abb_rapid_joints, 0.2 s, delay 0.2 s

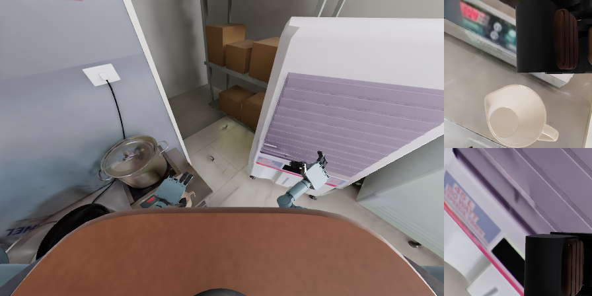R joints 111 -89 30 36 -67 -102 -15, 461 -460 321, 68 20 -71, -22 97 6, 145, tips -79 -43 124, -125 -204 92, -101 -217 86, -14 -82 62, 5 -92 53. L joints -41 -128 -104 108 -97 -47 -26, 301 231 271, -7 29 -96, 100 8 -5, 146, tips -81 47 121, -118 210 87, -92 222 83, -12 82 61, 8 92 53. Torso joints 37. Base. Camera 63 -2 940, 64 1 -77, 0 -100 -1
T_ROB_R: MoveAbsJ [110.9,-89.2,30.0,35.9,-67.0,-102.3,-15.4], vmax, fine, tool0;
T_ROB_R: g_MoveTo 144.6;
T_ROB_R: Set_thumb [-78.7,-42.6,123.7];
T_ROB_R: Set_index [-125.3,-203.7,91.7];
T_ROB_R: Set_middle [-100.6,-217.2,86.0];
T_ROB_R: Set_ring [-14.1,-81.5,61.8];
T_ROB_R: Set_little [5.4,-92.0,52.7];
T_ROB_L: MoveAbsJ [-40.5,-127.5,-104.4,108.5,-97.5,-47.1,-25.8], vmax, fine, tool0;
T_ROB_L: g_MoveTo 146.2;
T_ROB_L: Set_thumb [-80.7,47.1,120.7];
T_ROB_L: Set_index [-117.7,209.6,87.4];
T_ROB_L: Set_middle [-92.1,221.8,82.6];
T_ROB_L: Set_ring [-12.0,82.1,60.6];
T_ROB_L: Set_little [8.4,91.7,52.6];
Set_torso [37.5];
Set_base [0.0,0.0,0.0];

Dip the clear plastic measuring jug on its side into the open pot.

T_ROB_R: MoveAbsJ [110.9,-89.2,30.5,36.6,-67.6,-102.3,-16.0], vmax, fine, tool0;
T_ROB_R: g_MoveTo 144.7;
T_ROB_R: Set_index [-125.5,-203.8,91.5];
T_ROB_R: Set_middle [-100.6,-217.2,85.9];
T_ROB_L: MoveAbsJ [-40.3,-127.6,-104.5,108.8,-97.3,-47.1,-25.8], vmax, fine, tool0;
T_ROB_L: g_MoveTo 146.7;
T_ROB_L: Set_thumb [-80.6,47.1,120.7];
T_ROB_L: Set_index [-118.0,210.2,86.7];
T_ROB_L: Set_middle [-92.4,222.4,82.0];
T_ROB_L: Set_ring [-12.0,82.3,61.0];
T_ROB_L: Set_little [8.4,91.8,52.8];
Set_torso [32.2];
Set_base [-0.1,0.0,0.0];
